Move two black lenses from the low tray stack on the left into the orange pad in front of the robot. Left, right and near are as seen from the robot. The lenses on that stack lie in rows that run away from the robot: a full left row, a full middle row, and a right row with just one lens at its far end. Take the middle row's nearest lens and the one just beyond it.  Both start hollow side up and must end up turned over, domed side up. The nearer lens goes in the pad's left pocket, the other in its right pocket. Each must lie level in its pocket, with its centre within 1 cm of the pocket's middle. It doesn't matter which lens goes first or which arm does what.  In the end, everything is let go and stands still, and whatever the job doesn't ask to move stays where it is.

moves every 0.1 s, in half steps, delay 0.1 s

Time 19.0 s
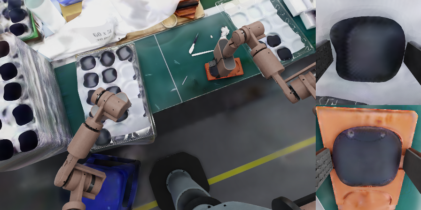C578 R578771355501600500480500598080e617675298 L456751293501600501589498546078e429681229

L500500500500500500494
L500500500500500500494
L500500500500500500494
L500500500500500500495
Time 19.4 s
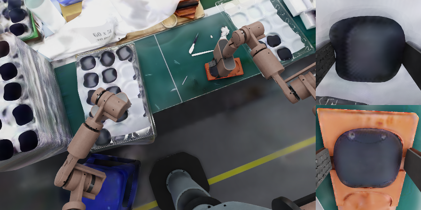C578 R578771355500600500480500598081e618675298 L456751293501600501589498546073e429681229

L500500500500500500495
R498486501 L500486500501500498507
R496472505499500504500 L500472500503500497500
R490450499496500515500 L513466506508502486500
R485430494493498525500 L525460513511502476500
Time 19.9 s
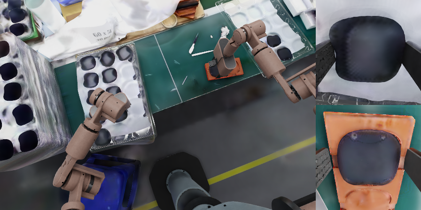C578 R577767354497600499480501598081e620675298 L457748293504600502589495545073e428681228

R476428483491498533500 L538456519512502470500
R467428476490498535500 L549452524515502467500
R460432472489498534500 L553452527516502465500
R456436471488498536500 L555454527513502466500
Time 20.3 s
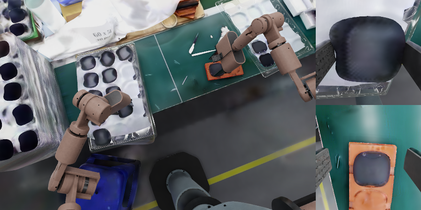C578 R570751351473596492478502598081e631677299 L466738298526596512586471542073e424682226

R452440470490498537500 L557456526513500466500
R453444468490498535500 L557456526516502465500
R451446468490498535500 L557456526516502465500
R449446467490498537500 L557456526513502466500
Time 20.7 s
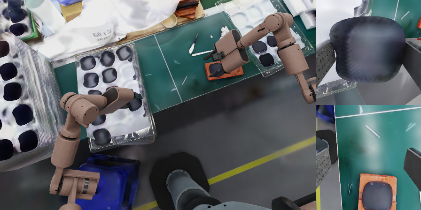C578 R559738344449585484475503597081e636680298 L477728303550584522576446536073e423686223

R449448467490496537500 L558456524514502464500
R449452467489496534500 L557456526516502465500
R447452467488498536500 L559458527513502466500
R445450466490498537500 L559456527514502464500
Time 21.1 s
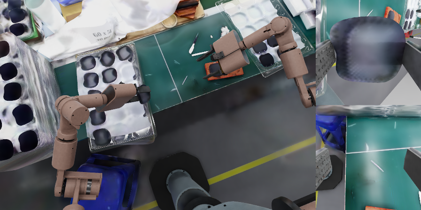C578 R549726338429567477472503596081e637685295 L489718309569566530560425527073e425690221

R445452466490498537500 L560454525514502464500
R445452466488498536500 L560456525514502464500
R445454466489496534500 L562456525514502464500
R445454466490496535500 L560456525513502466500e521508499
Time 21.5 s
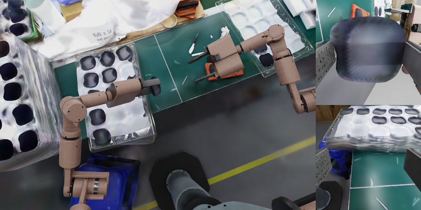C578 R537715331414543472470502595081e633692291 L501709315584542534539409516073e431694220

R446456469488498536500 L558458522514502464500e518504501
R450460472488498536500 L550464520512502464500
R456464478489496534500 L545468517511502468500
R464468482489496532500 L539468515510502470500
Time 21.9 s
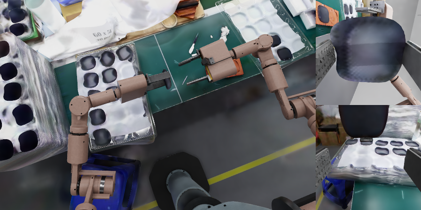C578 R527706325407517467467500594081e626697286 L512701319592516536515401504073e437695221

R473476486492498523500 L530476510506502477500
R480482490494500515500 L523482508505500483500e504488509
R489490495498500508500 L511490505502500492500e493494504
R496498499
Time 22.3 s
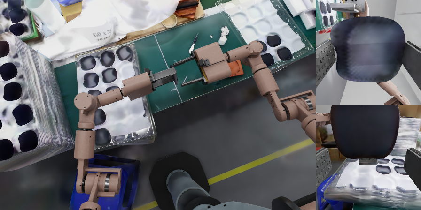C578 R522702323406502466466500594081e620698285 L519696321594499535500400498073e442694223

hold
hold
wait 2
R493484494
R488468492
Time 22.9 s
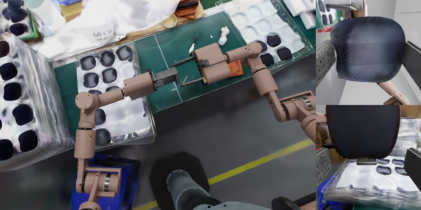C578 R521702322406501466466500594081e619698285 L520695321594499535499400499073e442693223

R488468492
R489472493
R493480494
R495488496
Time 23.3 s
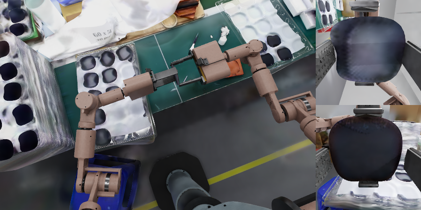C578 R519695321406501466466500594081e619699284 L520695321594499535499400499073e442693223

R497496497500500500495
R498498499500500500495
R500500500498500499494
R500500500498500499494
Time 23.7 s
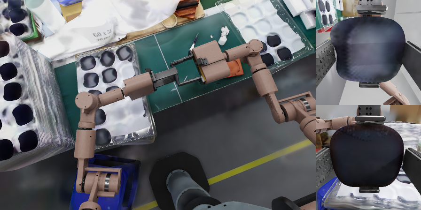C578 R518694320406501466466500594077e619699284 L520695321594499535499400499073e442693223

R500500500500500500494
R500500500500500500495
R500500500500500500495
R500500500500500500507
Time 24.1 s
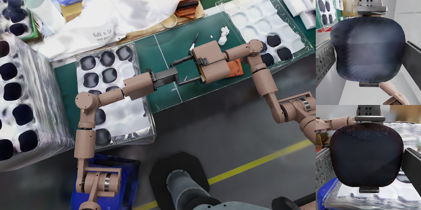C578 R518694320406501466466500594076e619699284 L520695321594499535499400499073e442693223

hold
hold
hold
L500500500500500500514
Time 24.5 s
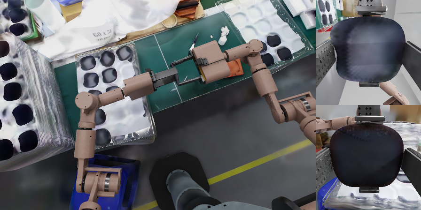C578 R518694320406501466466500594076e619699284 L520695321594499535499400499073e442693223

L500500500500500500509
hold
hold
hold
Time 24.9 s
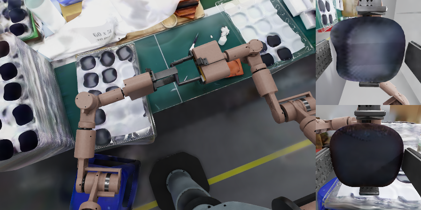C578 R518694320406501466466500594076e619699284 L520695321594499535499400499081e441693223

hold
R509494505 L493494496
R517488507 L483488493
R526482509 L474484491
R534478513 L466478487
R522486510 L479488492e469502492
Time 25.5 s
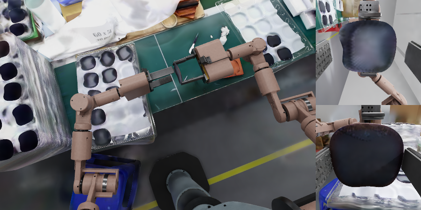C578 R522692321406500465465501594076e620699284 L515692320594499535499400499081e439694222

R507496504 L494500498e480498497
hold
hold
hold
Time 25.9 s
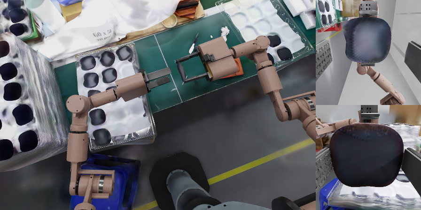C578 R524690322406500466466501594076e622698285 L513691319594499535499400499081e436694221

R496512499502498494500e501496502
R487550494502496478500e503488511
R486598490505494458500e507478519
R501644496511494439500e513466527
R532678511515496423500e518454534
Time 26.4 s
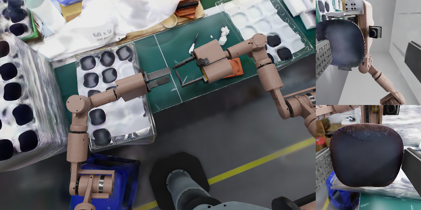C578 R522705320410522463463506593076e623694288 L513691319594499535499400499081e436694221

R578694534521498415500e519446536
R628690562527500408500e523440537
R676668592534504408500e525436536
R707628615536508414500e529440531
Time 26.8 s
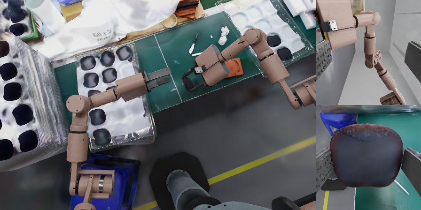C578 R542746329444577471469513594076e627684295 L513691319594499535499400499081e436694221

R716584619536510423500e528444526
R701544613533508434500e523450521
R661514592526506451500e517462515
R599500556516504471500e510476509
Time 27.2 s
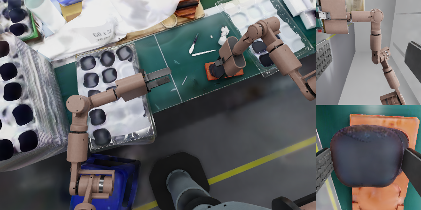C578 R584763352491599495480503598076e632673300 L513691319594499535499400499081e436694221

R540498521505502489500e503490503
R507498504
hold
hold
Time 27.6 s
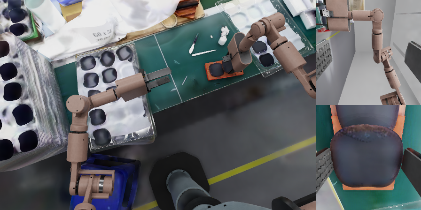C578 R593763357500600500482500598076e633671301 L513691319594499535499400499081e436694221

hold
R510508501
R520516503
R524518502500498500500
R525518501
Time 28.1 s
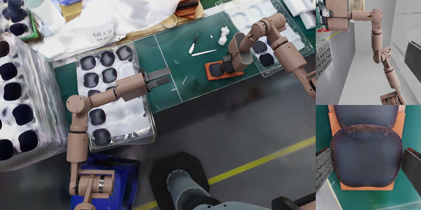C578 R595764358500600500482500598076e634671301 L513691319594499535499400499081e436694221

R524518502
R518514503
R508516500
R501522498
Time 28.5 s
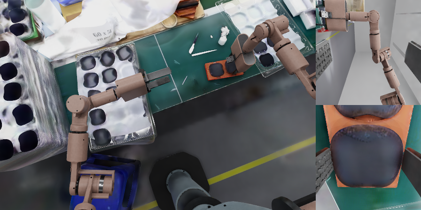C578 R599768359500600500481500598076e636673301 L513691319594499535499400499081e436694221

R499518498
R500512500
R500506500500500500514
R498502499500500500506
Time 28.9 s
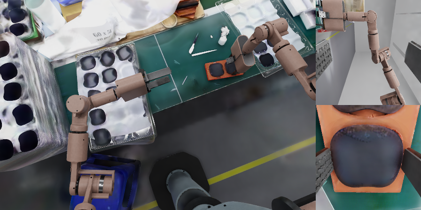C578 R600771359500600500482500598077e635673300 L513691319594499535499400499081e436694221

hold
hold
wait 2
R499484502
R499470504
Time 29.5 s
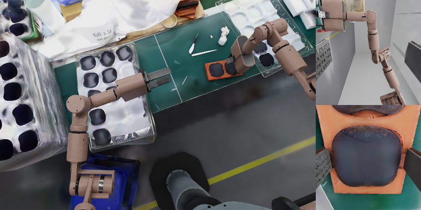C578 R600771358500600500481500598081e635673300 L513691319594499535499400499081e436694221

R480440499
R459414491
R442414490
R434424490
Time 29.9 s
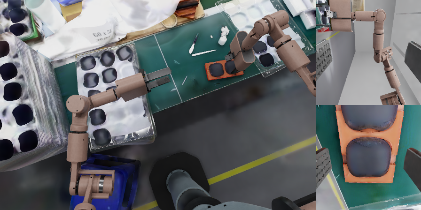C578 R594758357500600499482501598081e635669302 L513691319594499535499400499081e436694221

R458458495
R485488500
hold
hold
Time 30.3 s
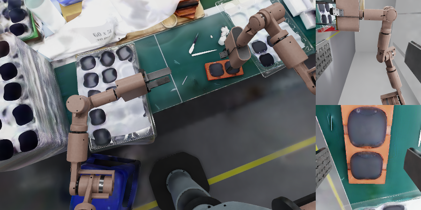C578 R585749356499600500481500598081e631665303 L513691319594499535499400499081e436694221

hold
hold
hold
hold
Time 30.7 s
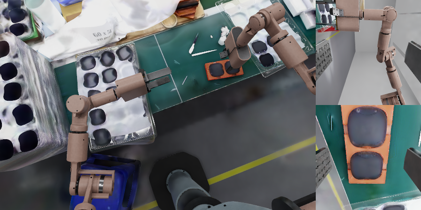C578 R586749356499600500481500598081e631665303 L513691319594499535499400499081e436694221

hold
hold
hold
hold
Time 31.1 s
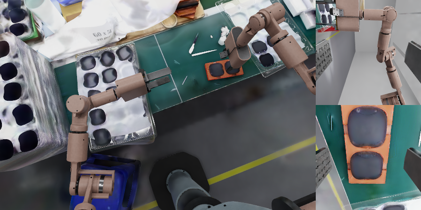C578 R586749356499600500481500598081e631665303 L513691319594499535499400499081e436694221

hold
hold
hold
hold
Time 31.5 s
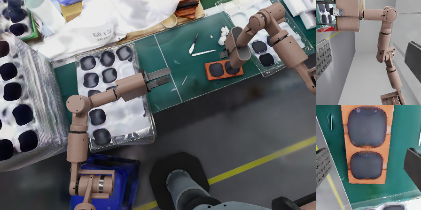C578 R586749356499600500481500598081e631665303 L513691319594499535499400499081e436694221

done
